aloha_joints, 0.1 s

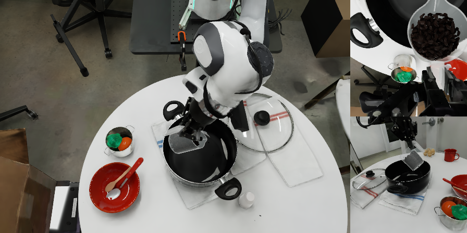R joints -6 21 -2 -121 -40 140 112, 577 -139 232, 3 -41 -91, 100 5 1, 13. Camera 894 -162 947, -45 1 -89, 2 100 0
[-0.099, 0.370, -0.026, -2.107, -0.695, 2.442, 1.957, 0.15]

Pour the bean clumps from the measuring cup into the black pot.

[0.136, 0.533, -0.107, -2.024, -1.006, 2.273, 2.345, 0.00]
